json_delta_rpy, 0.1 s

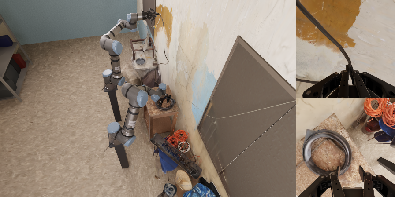R 533 -61 773, 3 4 -100, -57 -82 -5, 56. L 631 579 1478, 100 -5 4, -2 41 91, 8. Camera 125 -1174 2312, 14 62 -77, 97 -22 0

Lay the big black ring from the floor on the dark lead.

{"left": {"grip": 0.01}}
